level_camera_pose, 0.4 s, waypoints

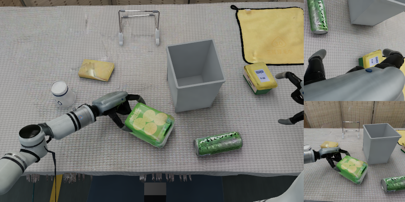R 340 659 334, -48 80 36, -3 -43 90, 105, tips 15 61 147, 12 161 151, -3 82 89, -22 83 86, -36 84 76. L -63 795 340, 78 49 -39, 45 -1 89, 81, tips -3 74 139, 9 146 148, 17 78 85, 32 81 77, 49 80 70. Camera 849, -1 89 45, 100 2 0
R585665334452580536497457590105t500500500i500500500m500500500r500500500l500500500 L484699335578549461545499589081t500500500i500500500m500500500r500500500l500500500

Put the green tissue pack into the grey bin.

L474688341565572475519516597064
